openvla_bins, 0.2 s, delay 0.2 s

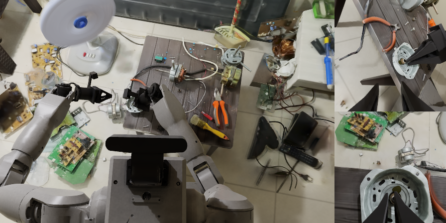R -156 -34 1451, -56 24 79, 10 -93 35, 8. L -281 -77 1418, 81 3 58, 55 31 -78, 30. Camera 1384, 2 -35 -94

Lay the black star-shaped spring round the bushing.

141 138 118 133 135 97 130 128 128 128 128 128 128 85
